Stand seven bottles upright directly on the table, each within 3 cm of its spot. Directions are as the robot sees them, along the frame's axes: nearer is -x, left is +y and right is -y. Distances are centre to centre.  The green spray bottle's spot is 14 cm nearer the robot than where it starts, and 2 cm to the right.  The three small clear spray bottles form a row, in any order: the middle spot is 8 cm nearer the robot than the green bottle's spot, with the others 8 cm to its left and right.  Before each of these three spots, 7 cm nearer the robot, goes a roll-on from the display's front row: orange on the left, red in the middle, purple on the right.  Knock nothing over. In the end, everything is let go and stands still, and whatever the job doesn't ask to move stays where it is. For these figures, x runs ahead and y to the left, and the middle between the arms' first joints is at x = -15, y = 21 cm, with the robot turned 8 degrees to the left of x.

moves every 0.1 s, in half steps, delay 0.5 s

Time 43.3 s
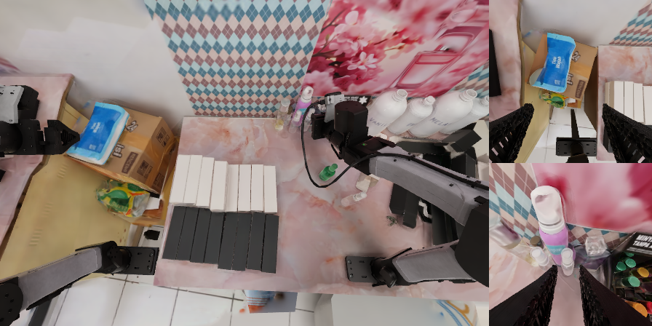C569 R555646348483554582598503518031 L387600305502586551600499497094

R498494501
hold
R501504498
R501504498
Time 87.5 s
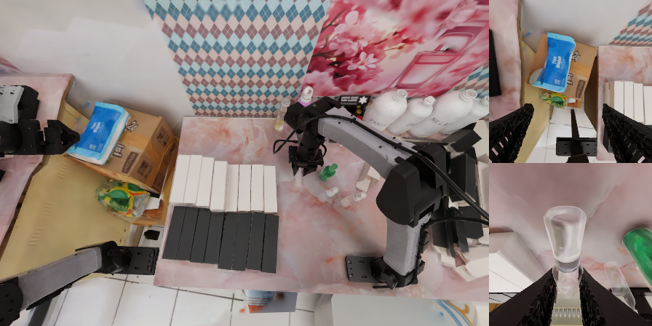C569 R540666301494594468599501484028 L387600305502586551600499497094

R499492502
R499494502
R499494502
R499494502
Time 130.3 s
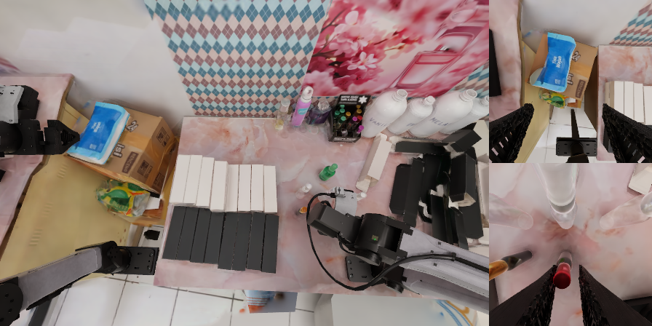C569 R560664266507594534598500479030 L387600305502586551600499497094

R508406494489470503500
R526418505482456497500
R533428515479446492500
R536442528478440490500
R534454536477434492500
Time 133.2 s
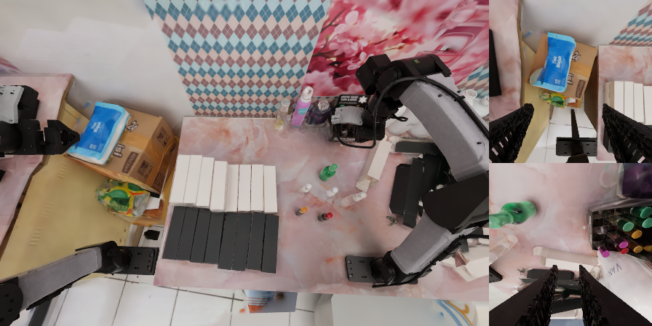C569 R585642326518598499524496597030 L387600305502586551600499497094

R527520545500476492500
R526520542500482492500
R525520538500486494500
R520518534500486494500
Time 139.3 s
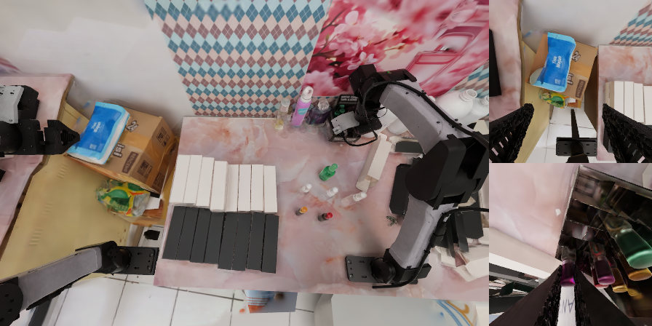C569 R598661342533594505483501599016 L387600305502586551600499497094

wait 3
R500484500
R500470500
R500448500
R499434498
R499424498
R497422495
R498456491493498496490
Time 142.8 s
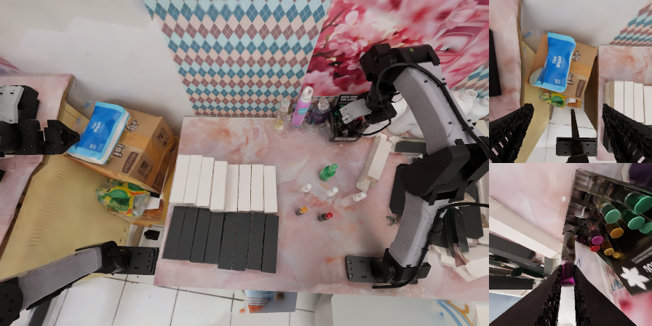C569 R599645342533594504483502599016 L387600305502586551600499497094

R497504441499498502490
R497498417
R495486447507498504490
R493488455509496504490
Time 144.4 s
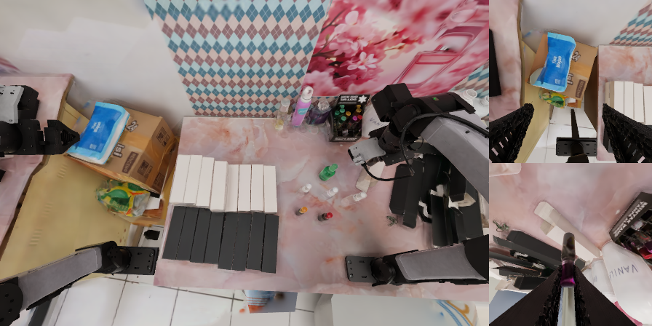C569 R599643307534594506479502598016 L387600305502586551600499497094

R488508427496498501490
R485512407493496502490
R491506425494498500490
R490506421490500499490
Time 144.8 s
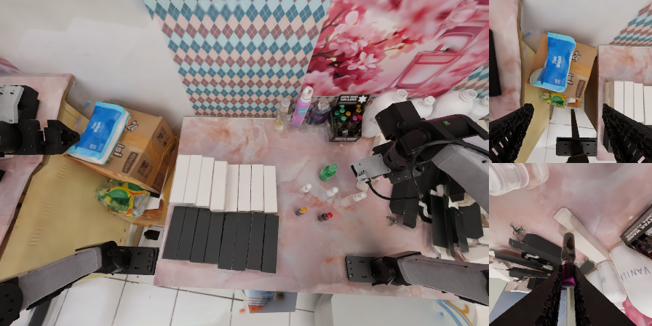C569 R599643296533594509477499597016 L387600305502586551600499497094

R486510412486500498490
R486514395484500498490
R495510410484502498490
R479516424485504496490
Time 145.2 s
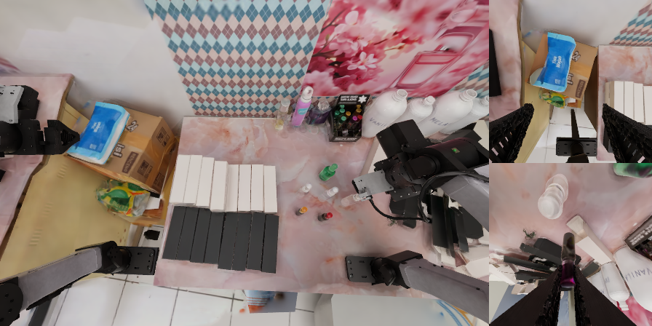C569 R596643286531594514474495596016 L387600305502586551600499497094

R458526433485504496490
R440534430485502496490
R462528442485508496490
R477544455483512493490
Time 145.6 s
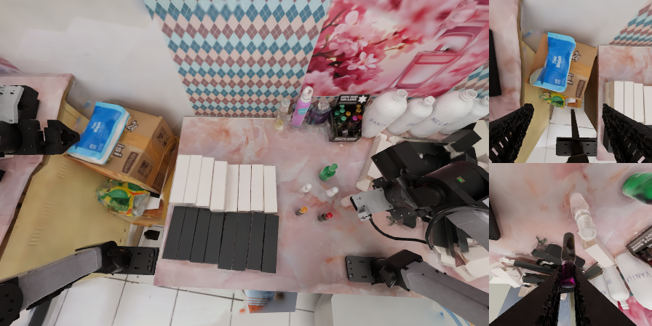C569 R593643276530594516470494595016 L387600305502586551600499497094

R489556464484512492490
R488564468484508492490
R478558480488506497490
R478548488492506500490
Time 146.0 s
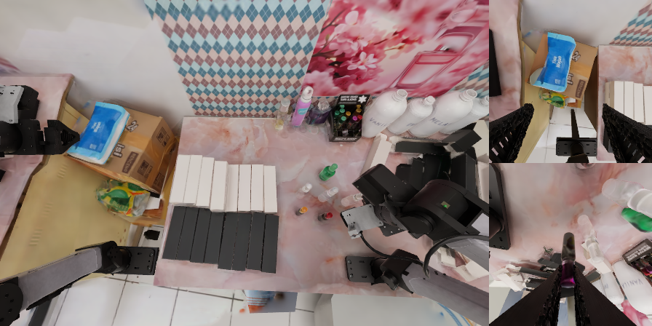C569 R582645269527595518465493593016 L387600305502586551600499497094

R482536491494504500490
R490534491494504498490
R494532490492502498490
R498534491490502497490
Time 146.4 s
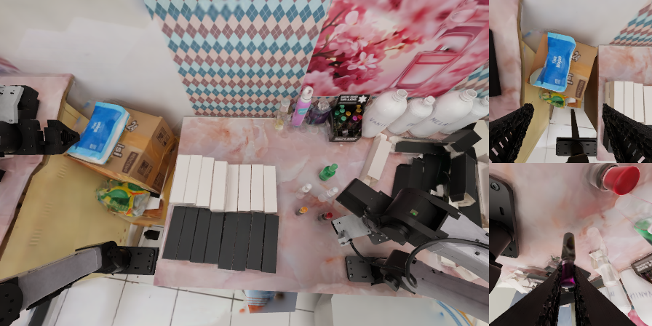C569 R581653264532594512468498595016 L387600305502586551600499497094

R498532491490502497490
R498532491490502497490
R499532489490502497490
R501528490491502496490
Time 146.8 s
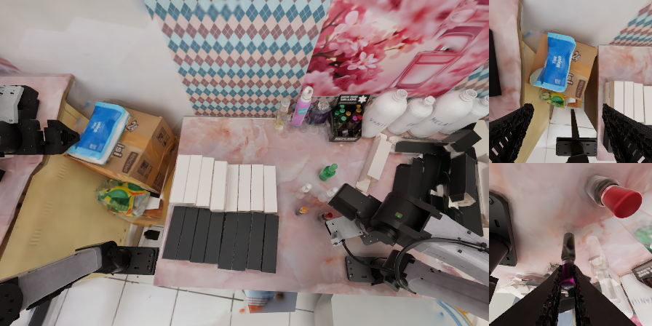C569 R579656264530594514469496595016 L387600305502586551600499497094

R501522490491502496490
R501516490491500496490
R501514490489500495490
R503514488489500495490
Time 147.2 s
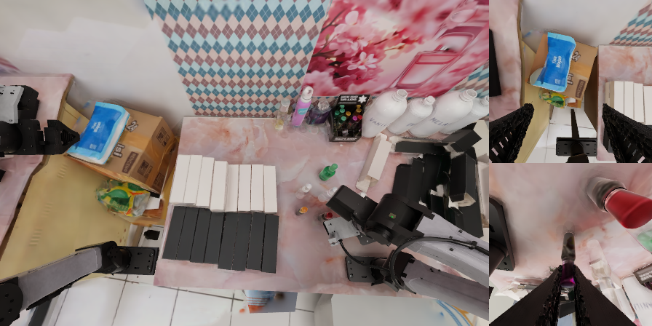C569 R579659265530594514469496595016 L387600305502586551600499497094

R503512488490500497490
R502506492494500498490
R502506492
R504506493
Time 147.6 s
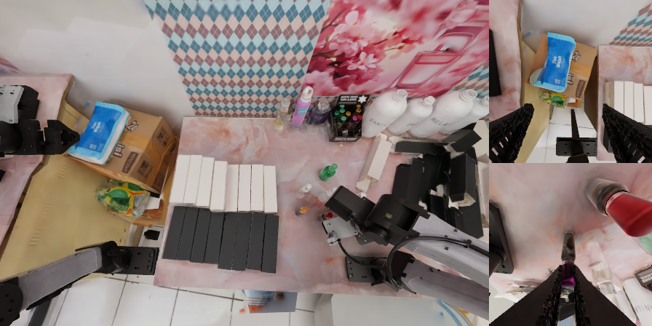C569 R579661265530594513469496595016 L387600305502586551600499497094

R504506493
R504504493
R504504493
R504504493
R504504493
R504504493
R504504493
R504504493
R504504493494500498515
R504504493494500498515
R503504495496500499512
R499496502
R498492506
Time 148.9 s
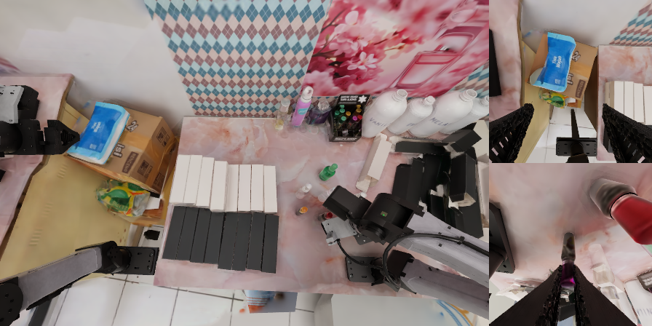C569 R579661264531594512470498595016 L387600305502586551600499497094

R498492506
R491462502
R484432500
R485404500500506506500
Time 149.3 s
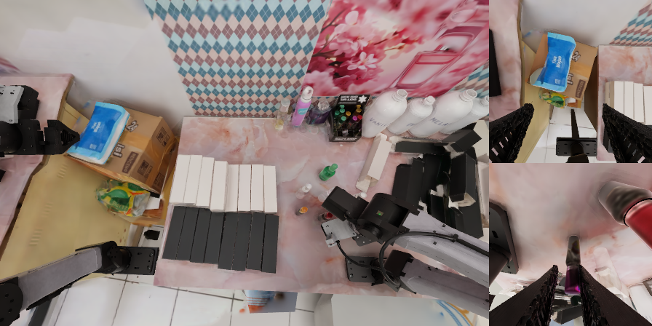C569 R579663263532594508470502595030 L387600305502586551600499497094

R494396498497516512500
R508412492493528519500
R514428487488536524500
R510440486488538528500
R503442488489538532500
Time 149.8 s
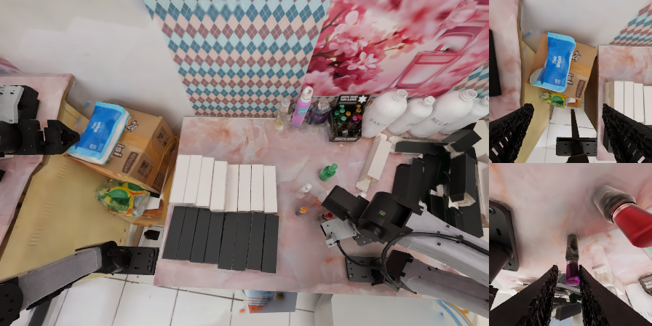C569 R576657264530595510469500595030 L387600305502586551600499497094

R496442491492538537500
R493442494494540538500
R491442496497538541500
R490442499499540541500
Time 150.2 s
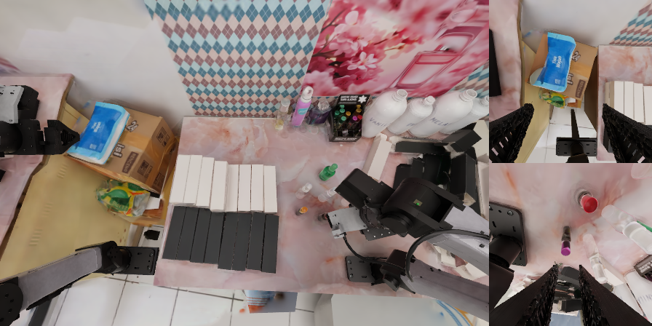C569 R577646265520598504483500599030 L387600305502586551600499497094

R487442501501540542500
R486440505503538542500
R483442508508538541500
R482442512510540542500
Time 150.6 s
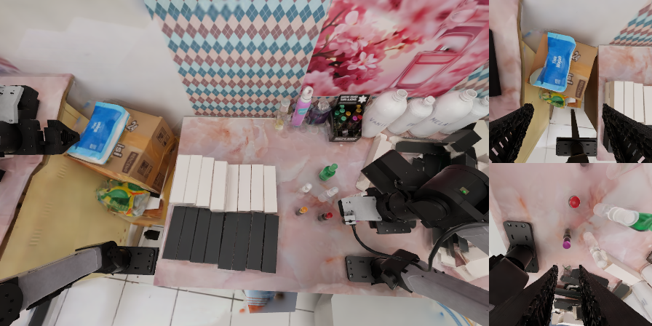C569 R577639266503600499504501600030 L387600305502586551600499497094

R482440514513540543500
R482438520515540543500
R481450516512528532500
R482462514511516522500
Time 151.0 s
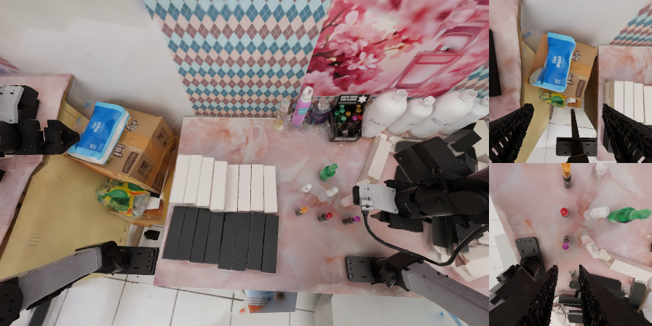C569 R577632268485599501524502597030 L387600305502586551600499497094

R482472512509508515500
R487476511510506511500
R489476511510504509500
R491476512510504509500
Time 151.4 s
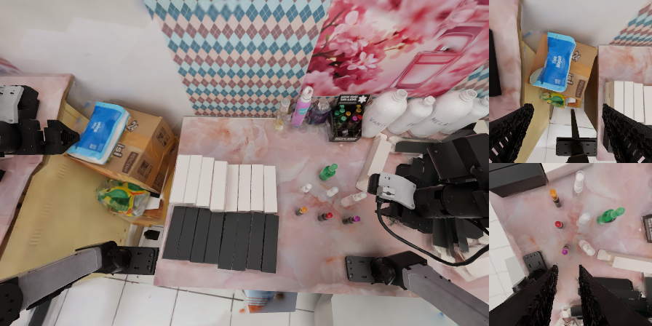C569 R577627269470595510542504591030 L387600305502586551600499497094

R493478513511502507500
R496486509507502504500
R498494506
R498498506
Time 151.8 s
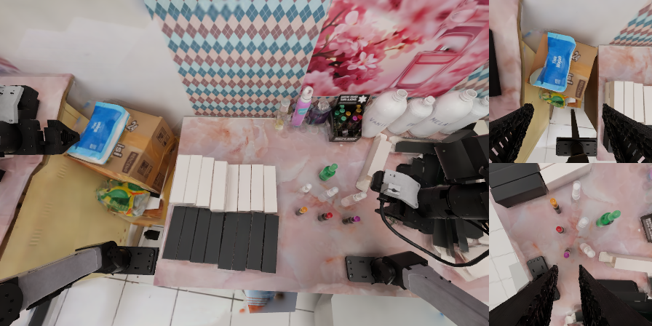C569 R576626269468594510543506590030 L387600305502586551600499497094

R500498506
R500498506
R499500504
R499500504
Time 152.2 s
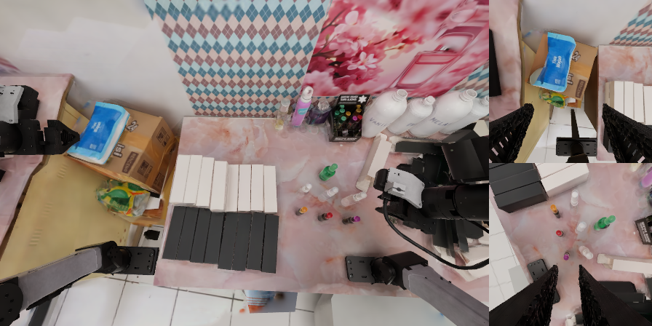C569 R575624269465593513544504590030 L387600305502586551600499497094

hold
hold
hold
hold
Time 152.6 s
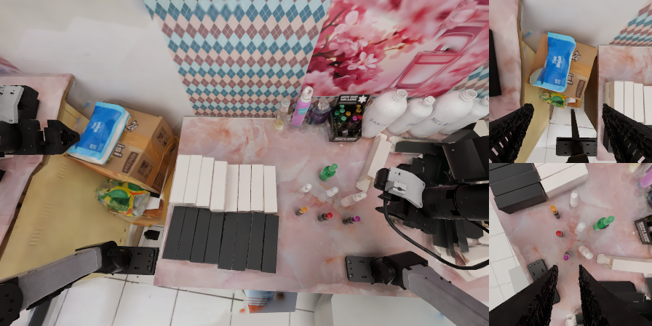C569 R575623270465593513545504589030 L387600305502586551600499497094

hold
hold
hold
hold
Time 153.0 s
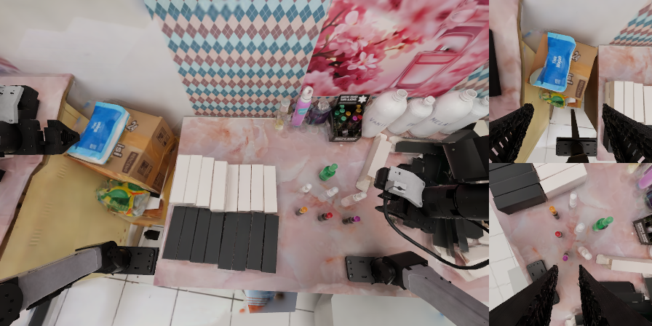C569 R575623270465593514545503589030 L387600305502586551600499497094

hold
hold
hold
hold
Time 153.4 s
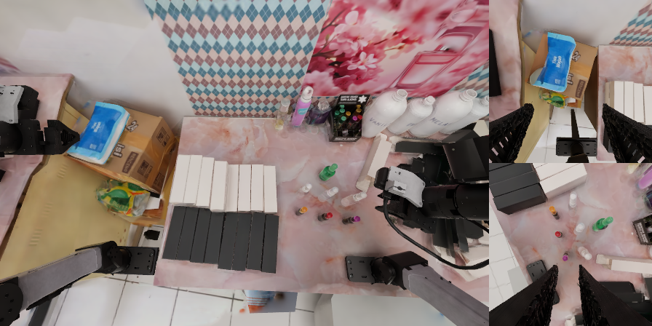C569 R575623270465593514545503589030 L387600305502586551600499497094

hold
hold
hold
hold
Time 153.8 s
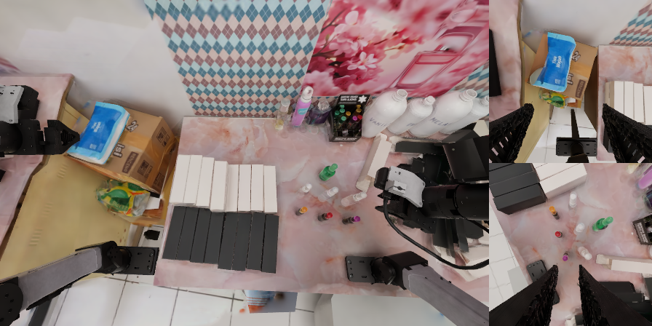C569 R575623270465593514545503589030 L387600305502586551600499497094

done
